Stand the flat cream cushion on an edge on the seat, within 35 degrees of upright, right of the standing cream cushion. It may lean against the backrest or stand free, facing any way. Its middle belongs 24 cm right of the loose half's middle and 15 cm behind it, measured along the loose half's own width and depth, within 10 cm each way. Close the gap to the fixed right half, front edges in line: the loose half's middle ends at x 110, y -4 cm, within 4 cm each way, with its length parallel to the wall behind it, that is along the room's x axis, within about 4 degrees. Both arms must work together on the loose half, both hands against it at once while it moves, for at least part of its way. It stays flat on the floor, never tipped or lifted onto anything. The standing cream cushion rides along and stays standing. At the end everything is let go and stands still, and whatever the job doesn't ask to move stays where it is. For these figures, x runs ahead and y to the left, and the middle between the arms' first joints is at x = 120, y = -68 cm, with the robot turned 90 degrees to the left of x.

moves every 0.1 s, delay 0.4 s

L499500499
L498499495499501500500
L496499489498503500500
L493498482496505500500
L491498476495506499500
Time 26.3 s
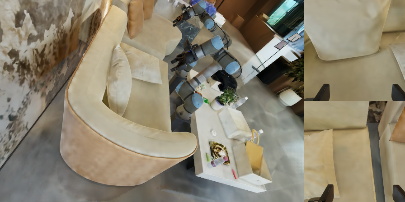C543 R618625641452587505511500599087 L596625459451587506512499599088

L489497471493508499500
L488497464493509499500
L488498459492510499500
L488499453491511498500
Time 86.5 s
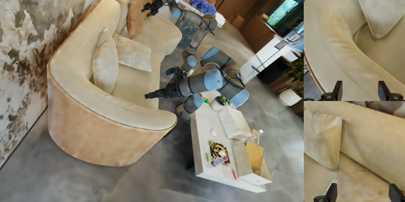C543 R542622608445570454444510582079 L558623380453584527572519567056

R508491507501497502500 L500495507502496501500
R508490507501497502507 L499494508502495500508
R508489507501498502507 L499493509503494500508
R510488509501497502506 L499492512503492501508
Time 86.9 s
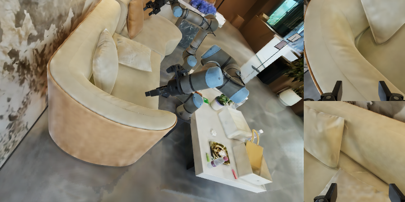C543 R546618612445569453440506580079 L558621383450583526567518572056

R509488509501497503500 L499492512504492501500
R510488509501496503500 L499492512503492501500
R507491506501498502500 L499494508502495501500
R505493505501498501500 L499493509502494501508
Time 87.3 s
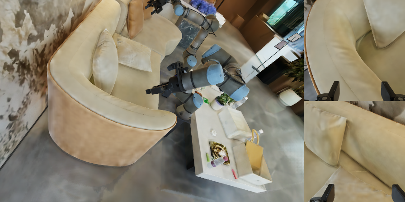C543 R548615615445568452438504578086 L557619385448581525561516577064

R504494503 L499492511503493501508
R505494504501498502500 L498490514504491501508
R505494503 L499491514504491501500
R504496503 L499493510503493501500
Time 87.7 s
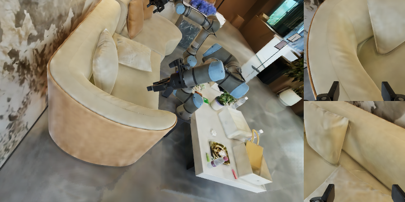C543 R551612617445568451435502576085 L557616389445580523555514583064

R502497501 L499494510503494501508
R501497500 L499493509503494501508
R501498499 L499493511503493501508
R501498499 L499493510503494501500
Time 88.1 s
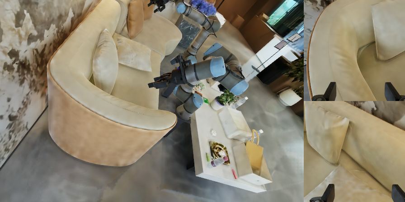C543 R552611619445567451434500575085 L557613393441578521545510589072

R501498499 L499494509502495501500
L499494508502495500500
L500496507501496500500
L500496506502496500506
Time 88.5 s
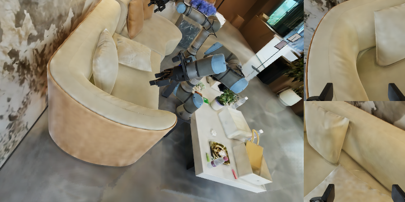C543 R552610619445567451434500575085 L556611396439577519538507592080

L500497505502497501506
L499496506502496501506
L499497506501497500500
L500496505501497500500
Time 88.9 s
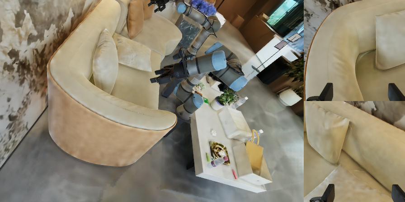C543 R552610619445567451434500575085 L556609399438576518533505594080

L500497504
L500497503501498501500
L500498503501498500500
L500498503501497500500
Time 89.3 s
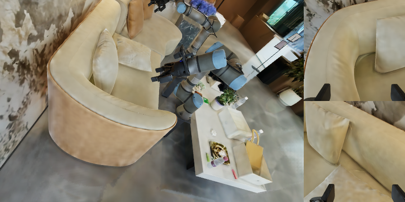C543 R552610619445567451434500575085 L555608400437576517529503596086

L500498503
L500497503
L500498503500499500500
L500498503501498501500
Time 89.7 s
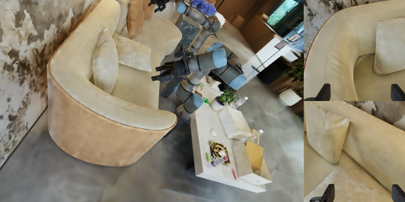C543 R552610619445567451434500575085 L555608401436575516526501596086

L500498503
L500498503501498501500
L501498502
L500498503500498500500
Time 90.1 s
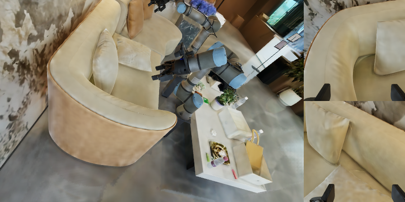C543 R552610619445567451434500575085 L555607402436575515525501597086

L500498503
L500499503500498500500
hold
hold
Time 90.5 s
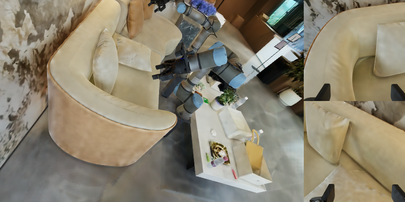C543 R552610619445567451434500575085 L555606403435574515523500597086

hold
hold
R503501506
R511503523501499499500
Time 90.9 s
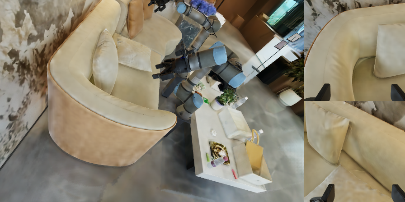C543 R552610619445567451434500575085 L555606404434574514521500598086

R523505546
R536506567502499498500
R548505579
R559505584
R568502582499499500500
R573500576497500501500
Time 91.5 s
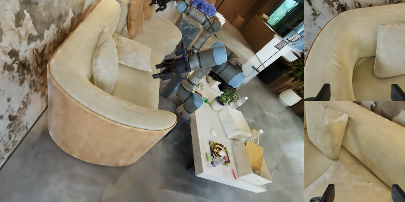C543 R559611633446568451433500574085 L555606404434574514521500598086

R573497566496501503500
R569494555496502505500
R560494543497502505500
R547494531497502505500
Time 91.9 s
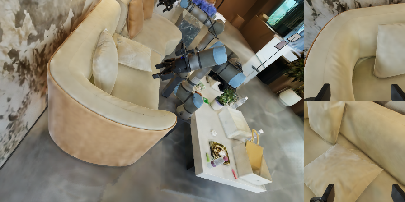C543 R583613663447569450432501573085 L555606404434574514521500598086

R529496518498502503500
R513498508
R503500502
hold
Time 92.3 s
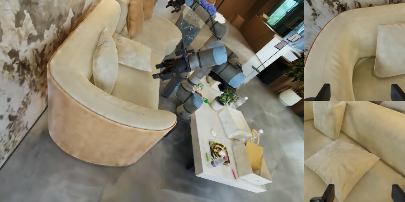C543 R606610680442563448434501575085 L555606404434574514521500598086

hold
hold
L499501505
L496505519500501498500
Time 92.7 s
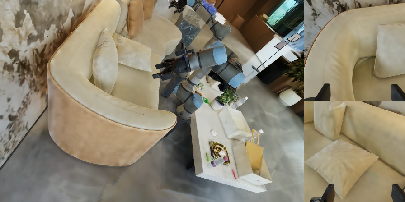C543 R609610681441562448435501576085 L555606404434574514521500598086

L493511539500501497500
L492518560499501496500
L494523578498500495500
L499526592498500495500
L505528601497500496500
L514529606497500498500
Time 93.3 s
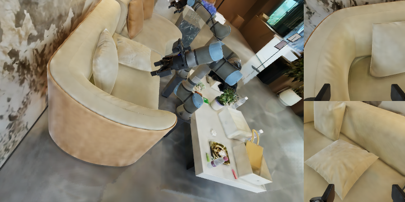C543 R609609682441562448435501576085 L553610416437576514522500598086

L523529608497499500500
L533529605498498502500
L541527600498497504500
L548525592499497506500
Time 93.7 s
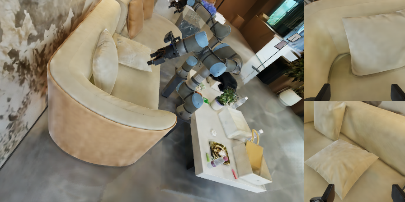C543 R609609682441562448435501576085 L554620452441580511522503598086

L552523582501497507500
L554521570503498508500
L553518557504498508500
L549515545505498507500
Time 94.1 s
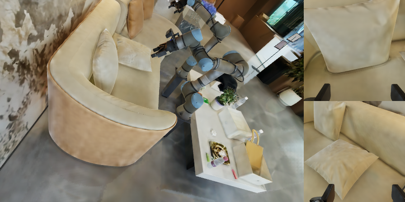C543 R609609682441562448435501576085 L568630489437578507519506598086

L541512534505498506500
L531509524504499505500
L520505514502500503500
L509502506
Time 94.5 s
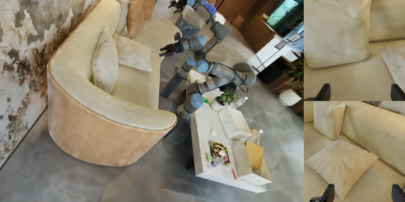C543 R609609682441562448435501576085 L588637512430571509515503599086

L502501501
hold
hold
hold
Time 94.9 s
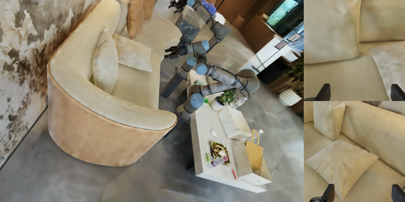C543 R609610682441562448435501576085 L596639519426567511515500599086

hold
L498501502
L494505508
L488510517500498499500
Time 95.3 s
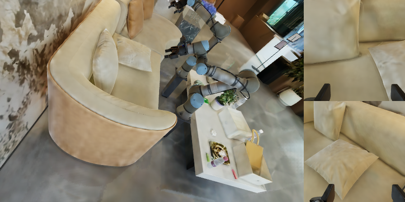C543 R609610682441562448435501576085 L596640519427567511515500599086

L482517528
L479524539500497499500
L479533549499497499500
L482541559499497500500
L487550568499497501500
L495558575499497502500
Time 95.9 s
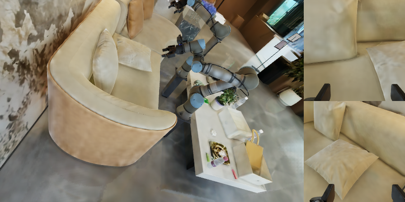C543 R609610682441562448435501576085 L591646527427568509513500599086

L506564579499497503500
L517570579499498505500
L528573576500498506500
L537575570501499507500
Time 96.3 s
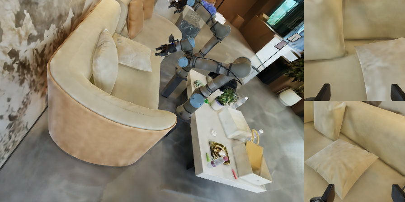C543 R609610682441562448435501576085 L585663551426568505508501600086

L544572561501499507500
L547568550501500507500
L546560539502500507500
L541551529502501506500
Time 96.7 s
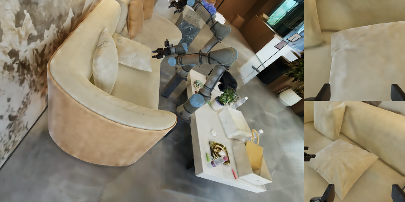C543 R609610682441562448435501576085 L594689579422562503506502600086

L532538520502500504500
L521523511501500503500
L509510505
L502502501
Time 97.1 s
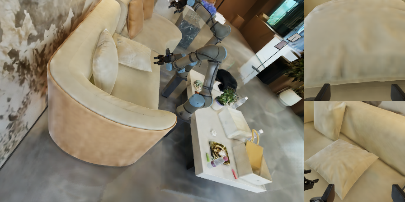C543 R609610682441562448435501576085 L611712595417555504506501600086

hold
hold
hold
L496504501
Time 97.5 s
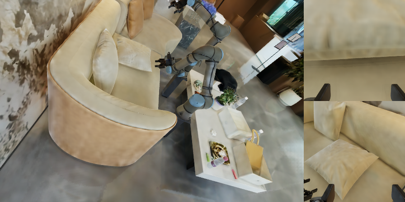C543 R609610682441562448435501576085 L616718598415553505506500600086

L491508501500499501500
L487511502
L487510501500498501500
L487510501500498501500
L487510501
L487510501500498501500
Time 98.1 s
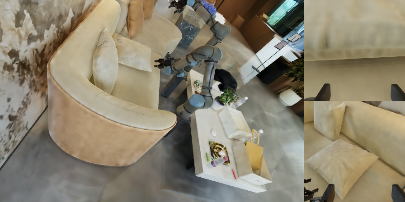C543 R609610682441562448435501576085 L613720598415552504505500600086

L486508501
L485507502500498501500
L484506501
L485506501
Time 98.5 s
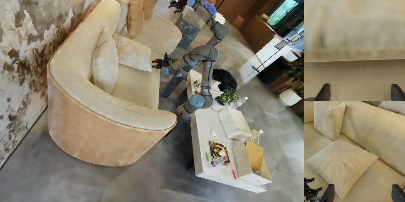C543 R609610682441562448435501576085 L608724598414551503503500600086

L485504501
L484503502
L484502502
L488502501
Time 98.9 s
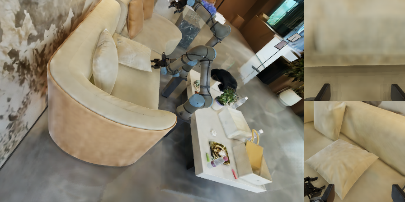C543 R609610682441562448435501576085 L603726599414550501501500600086

L489499501
L488496501
L485495501
L484489502
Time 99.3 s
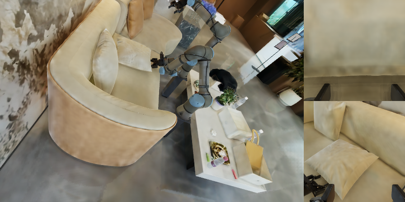C543 R609610682441562448435501576085 L598727599414550501501500600086

L483483502
L482476502
L481474502
L480471502
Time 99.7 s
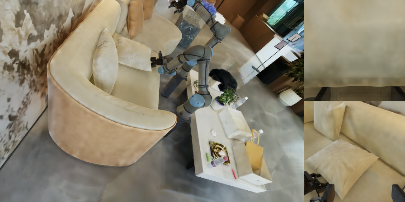C543 R609610682441562448435501576085 L593725599414551501501500600086

L480469501
L479467501
L479466501
L477466501
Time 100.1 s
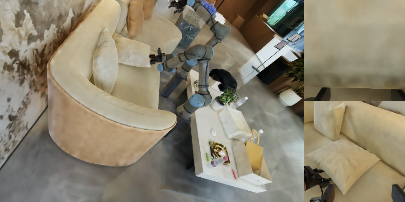C543 R609610682441562448435501576085 L586717600414551501501500600086

L475467501500502501500
L472467501500503501500
L471467502500504500500
L471466502500504500500
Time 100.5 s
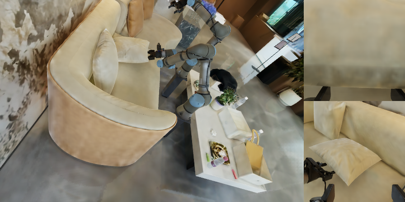C543 R609610682441562448435501576085 L579705600414551501501500600086

L471467501500504500500
L471467501500504500500
L471467501501504500500
L472468501500503500500
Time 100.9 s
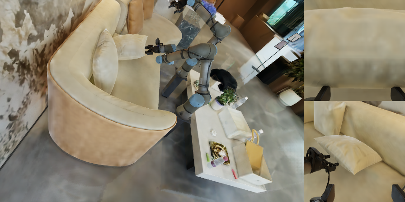C543 R609610682441562448435501576085 L568694600414550505506500600086

L472470501
L472471501
L472472501
L473473500
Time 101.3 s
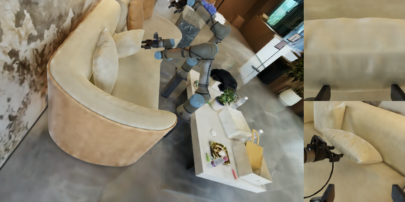C543 R609610682441562448435501576085 L558682601414550509511500599086

L473473501
L473473501
L473473501
L475476500
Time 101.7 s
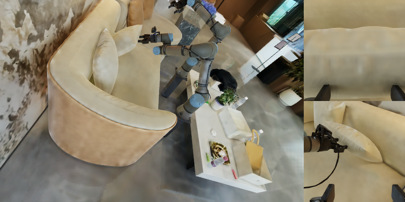C543 R609610682441562448435501576085 L548673601414551509511501599086

L477479501
L478482501
L479484502
L479484501
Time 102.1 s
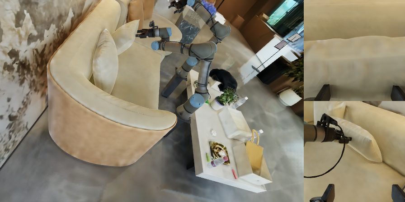C543 R609610682441562448435501576085 L538663601414550509511500599086

L479485501
L478486501
L479487501
L481490501
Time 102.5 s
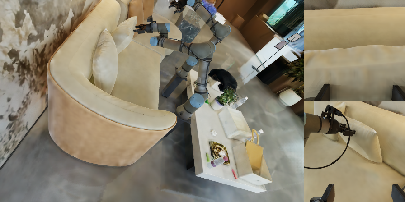C543 R609610682441562448435501576085 L531656602414550509511500599086

L483493501
L486496501
L486497501
L486497501
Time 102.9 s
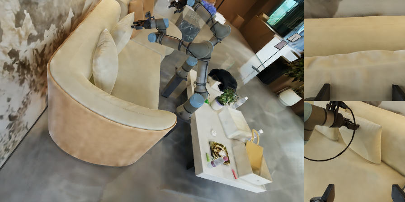C543 R609610682441562448435501576085 L523651602414550509511500599086

L486497501
L486498501
L485498501
L487499501
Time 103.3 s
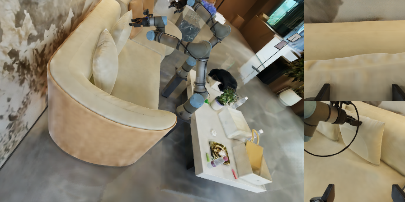C543 R609610682441562448435501576085 L518648603414550509511500599086

L487500501
L487500501
L487500500
L488501500
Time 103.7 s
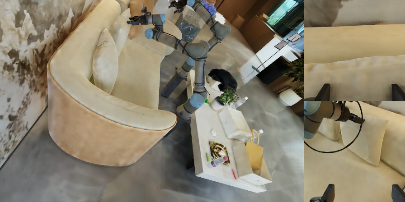C543 R609610682441562448435501576085 L513647603414550509511500599086

L489501500
L488501501
L491502500
L492502500
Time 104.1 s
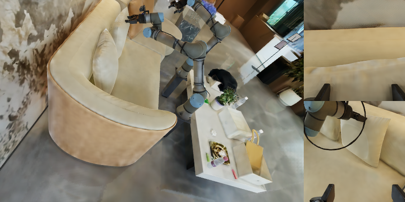C543 R609610682441562448435501576085 L509646603414550509511500599086

L492502500
L491501500
L492501500
L494501500
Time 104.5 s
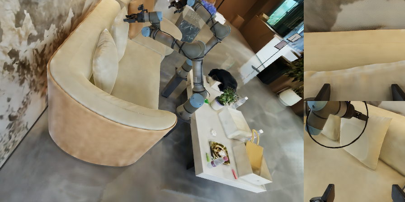C543 R609610682441562448435501576085 L506646604414550509511500599086

L495502500
L495502500
L495502500
L495501500
